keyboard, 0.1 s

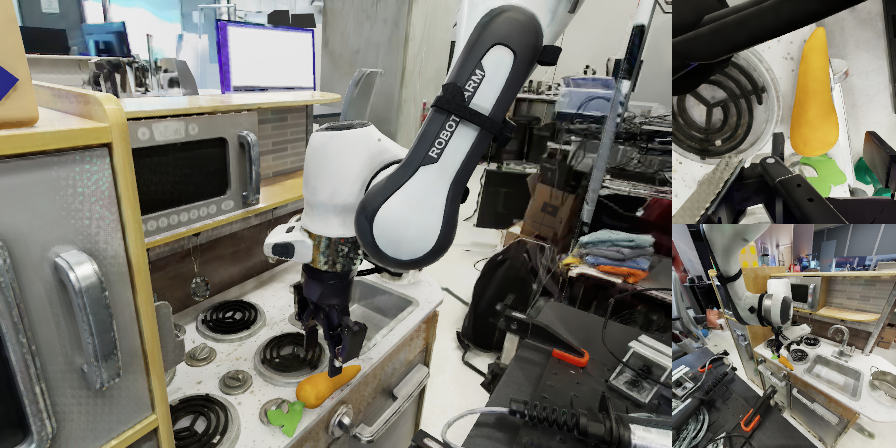R -2 412 493, -4 100 1, 60 3 -80, 57. Camera 552, 2 37 93, 100 -4 0

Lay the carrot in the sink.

> f6 x1
